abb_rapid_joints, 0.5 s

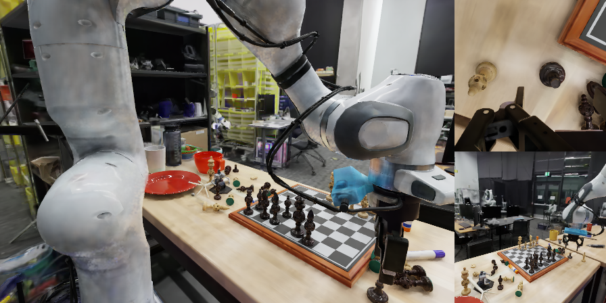R joints -31 -3 -6 -141 1 139 28, 381 -286 72, 0 0 -100, 91 41 0, 76. Camera -99 -388 398, 64 72 -25, 75 -66 0
MoveAbsJ [-30.7,-3.1,-6.0,-140.7,1.4,139.1,28.0], vmax, fine, tool0;
g_MoveTo 76.0;

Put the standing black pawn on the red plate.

MoveAbsJ [-30.5,2.2,-6.0,-141.7,2.2,144.9,27.5], vmax, fine, tool0;
g_MoveTo 35.9;
